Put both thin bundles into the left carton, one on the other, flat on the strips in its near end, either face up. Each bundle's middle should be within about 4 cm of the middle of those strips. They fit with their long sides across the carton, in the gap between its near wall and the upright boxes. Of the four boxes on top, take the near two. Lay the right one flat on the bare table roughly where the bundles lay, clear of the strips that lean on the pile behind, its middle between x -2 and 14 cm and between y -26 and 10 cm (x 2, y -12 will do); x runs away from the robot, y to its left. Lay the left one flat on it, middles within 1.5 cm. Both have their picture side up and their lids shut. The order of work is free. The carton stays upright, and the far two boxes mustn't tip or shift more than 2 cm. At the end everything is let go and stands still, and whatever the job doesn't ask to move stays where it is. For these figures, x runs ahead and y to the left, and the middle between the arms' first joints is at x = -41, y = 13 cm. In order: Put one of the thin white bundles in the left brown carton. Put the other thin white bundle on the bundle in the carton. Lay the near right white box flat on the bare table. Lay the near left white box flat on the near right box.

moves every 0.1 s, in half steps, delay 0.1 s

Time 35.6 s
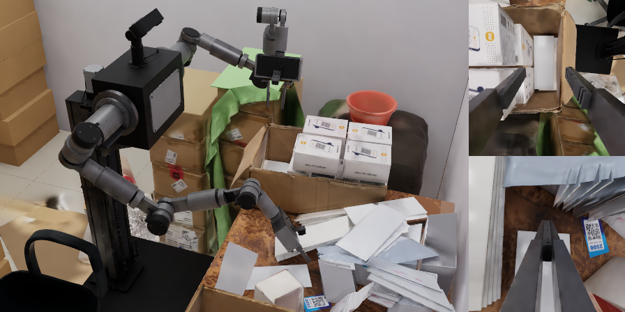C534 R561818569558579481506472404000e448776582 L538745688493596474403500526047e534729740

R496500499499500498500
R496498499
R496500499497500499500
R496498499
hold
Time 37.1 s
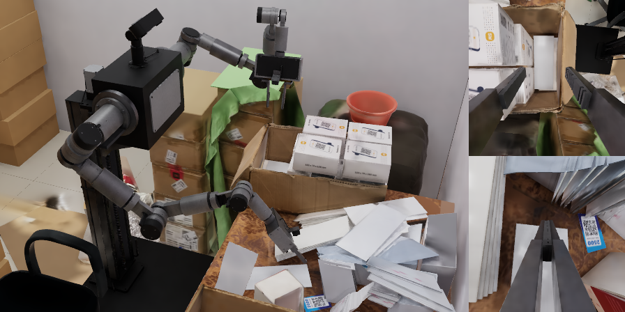C534 R558818568562576479506469405000e443780582 L538745688493596474403500526047e534729740

R497500499499498498500
R497500497
R497502497499500498500
R499502496499500496500
R499502496
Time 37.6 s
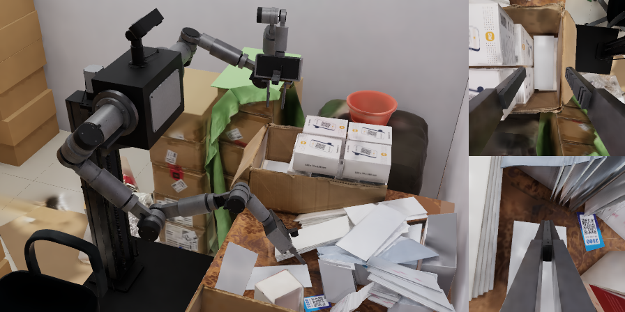C534 R557818567563575479506468406000e441782582 L538745688493596474403500526047e534729740

R497504497
R497502499497498499500
R499502498
R499502496499500498500
R497502497
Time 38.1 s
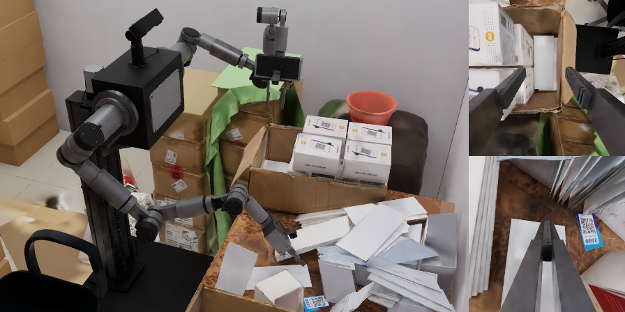C534 R556819566564573478506466406000e439783581 L538745688493596474403500526047e534729740

R497504499499500496500
R499502498
R499502496
R499502496497498499500
R499502496
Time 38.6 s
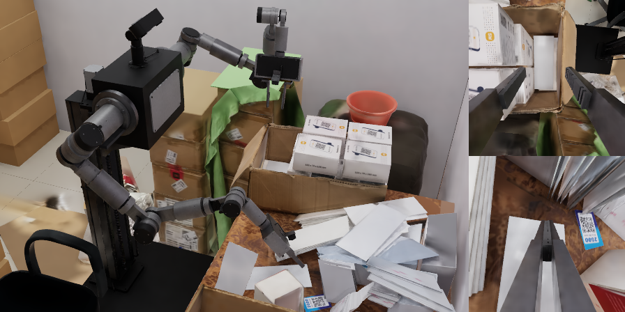C534 R556820566566572478506465406000e437784581 L538745688493596474403500526047e534729740

R499504498
R501502497499500498500
R499502498
R499504498499498498500
R499504496
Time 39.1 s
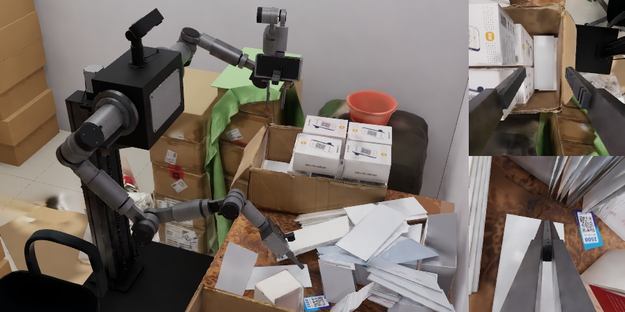C534 R556821565567571477506464407000e436785581 L538745688493596474403500526047e534729740

R499504496499500498500
R501502497
R499502498499500498500
hold
R499502498499500498500
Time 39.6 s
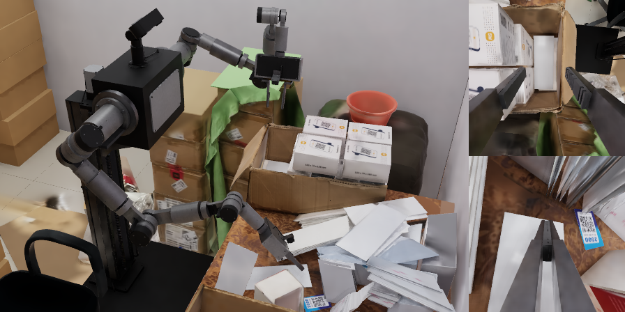C534 R556822564568570477506464407000e435786580 L538745688493596474403500526047e534729740

R501502496
R501504496497498499500
hold
R499502498
R501504497499500498500
